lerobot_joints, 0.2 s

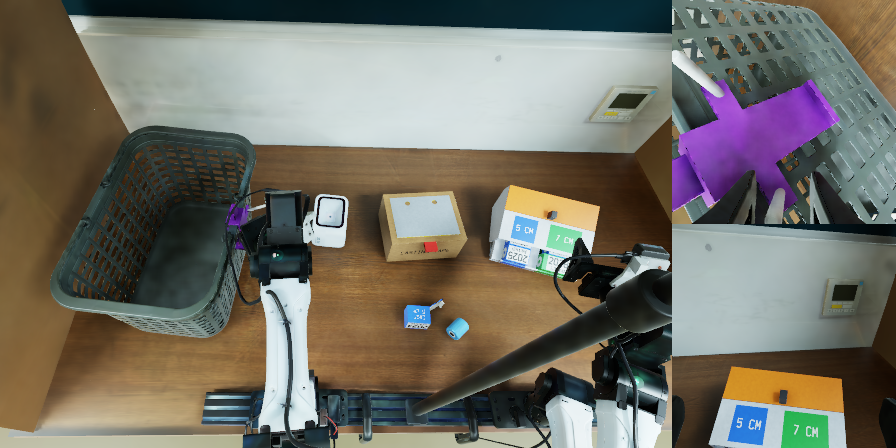R joints -23 17 28 -16 -9 -4, 231 -314 319, 97 -22 -6, -21 -97 8, 100. L joints 4 60 58 -48 -25 70, 276 348 256, 55 47 -69, -58 -37 -72, 28. Camera -119 211 940, 54 -3 -84, 0 -100 4
{"right_j1.pos": -22.6, "right_j2.pos": 16.8, "right_j3.pos": 28.1, "right_j4.pos": -15.7, "right_j5.pos": -9.2, "right_j6.pos": -3.6, "right_grip.pos": 100, "left_j1.pos": 4.2, "left_j2.pos": 59.6, "left_j3.pos": 58.3, "left_j4.pos": -47.7, "left_j5.pos": -25.1, "left_j6.pos": 70.5, "left_grip.pos": 28}

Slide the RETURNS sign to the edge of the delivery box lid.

{"right_j1.pos": -22.6, "right_j2.pos": 16.8, "right_j3.pos": 28.1, "right_j4.pos": -15.7, "right_j5.pos": -9.2, "right_j6.pos": -3.6, "right_grip.pos": 100, "left_j1.pos": 3.8, "left_j2.pos": 59.0, "left_j3.pos": 58.2, "left_j4.pos": -47.5, "left_j5.pos": -24.7, "left_j6.pos": 70.9, "left_grip.pos": 29}
